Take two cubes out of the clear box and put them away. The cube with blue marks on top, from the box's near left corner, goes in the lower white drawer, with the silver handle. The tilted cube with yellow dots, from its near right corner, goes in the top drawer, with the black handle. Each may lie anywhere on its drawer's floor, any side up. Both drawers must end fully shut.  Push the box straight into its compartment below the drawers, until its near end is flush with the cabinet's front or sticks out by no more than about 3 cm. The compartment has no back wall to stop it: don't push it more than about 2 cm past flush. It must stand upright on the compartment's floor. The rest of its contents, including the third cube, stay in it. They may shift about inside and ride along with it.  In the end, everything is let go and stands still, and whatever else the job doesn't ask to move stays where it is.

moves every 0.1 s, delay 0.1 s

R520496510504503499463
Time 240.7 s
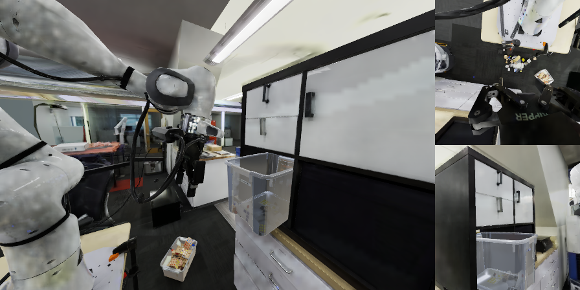C508 R475549340483598490441499581087e376455311

R541492521507506497463
R573487534511507495466
R597483542513508493475
R604484542511506493484
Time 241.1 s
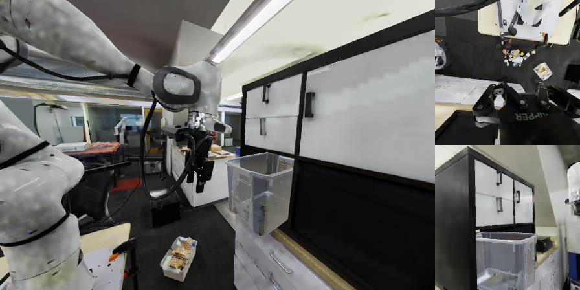C508 R486546346488599498445495583061e382454313

R602487540508503494493
R597490538506500493500
R594489538505498492500
R592489539504496490500
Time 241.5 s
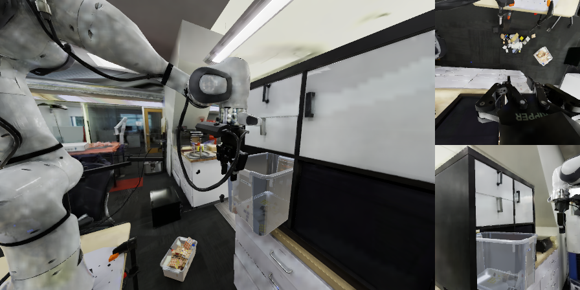C508 R514543357498600507448493585050e401453321

R590488539504496489500
R590490538504496488500
R590492537504496488500
R574495528502496491500
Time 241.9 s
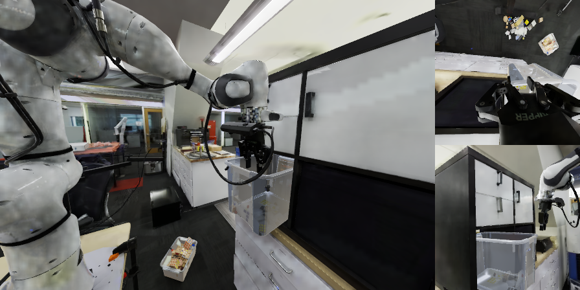C508 R538540368510599511445496584050e416456329

R558497519501497493500
R540498511500498496500
R527496507500499497500
R518495504
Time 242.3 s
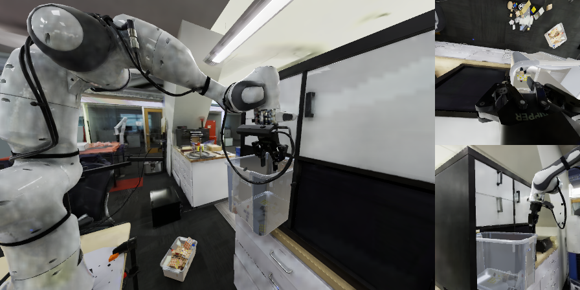C508 R553540373516598511444499583050e427460335

R512494502
R509495501
R507496500
R506496500
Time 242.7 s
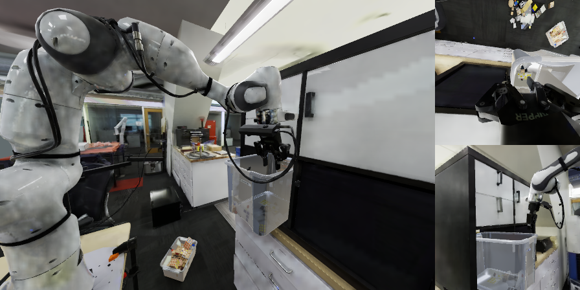C508 R555540374517598511444500583050e428461336

R506497500
R505497500
R504499500
hold
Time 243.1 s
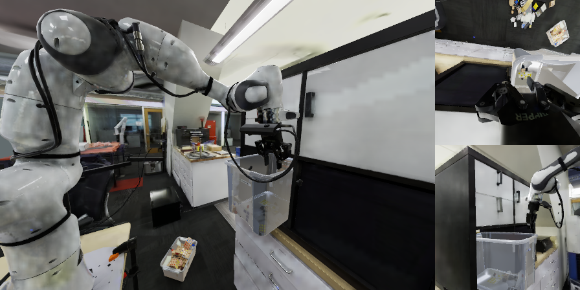C508 R556539374518598512444500583050e429461336

hold
hold
R498499500
R498499500
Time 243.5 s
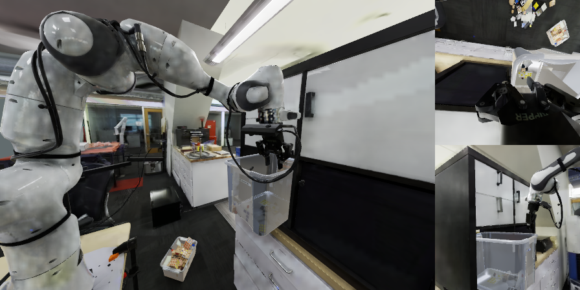C508 R557539374518598512443500582050e430462336

R497499500
R498500500
R498500500
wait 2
R502517496500500500494
R506535492500501499494
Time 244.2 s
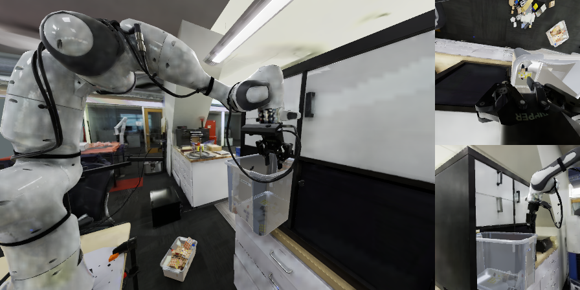C508 R557539374517598512443500582049e430462336

R507543495500501499491
R508544499501500498495
R506529501501500498494
R504513500
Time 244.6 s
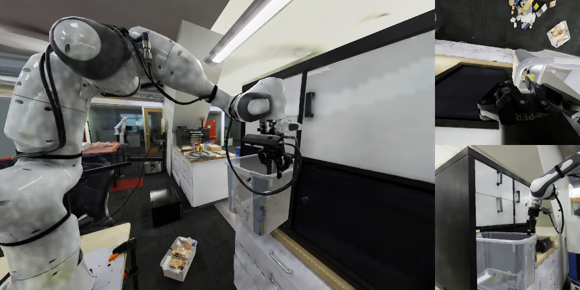C508 R558550373516598512443499582038e432464337

R502502499500500498500
R500498499
R500497499
R500497499
R500497499500500498463
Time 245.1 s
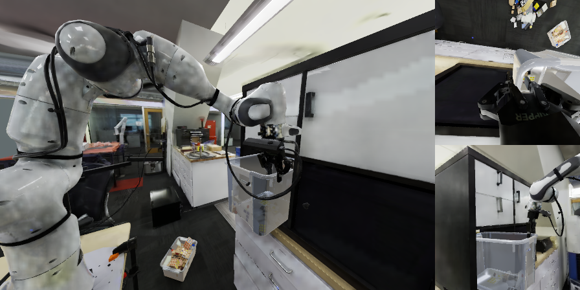C508 R558552373516598512443499582036e433464338

R500497499500500498463
R500497499500500498466
R500498499500500498476
R499499498500500499483
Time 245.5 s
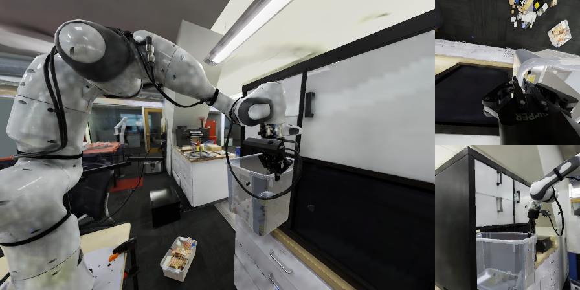C508 R559552373516598512443500582016e433464338

R499499498500500499483
R499499498500500499483
R499499498
R499499498
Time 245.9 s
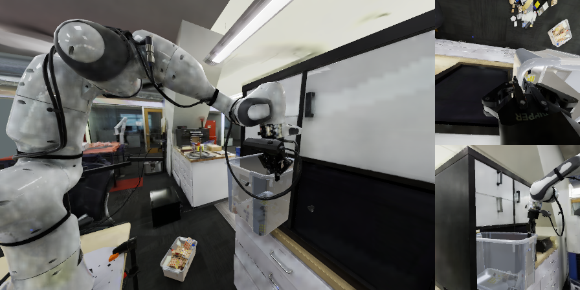C508 R559552373517598512443500582016e433464338

R499499498
R499499499
R494497501499503499490
R488495504499506498490
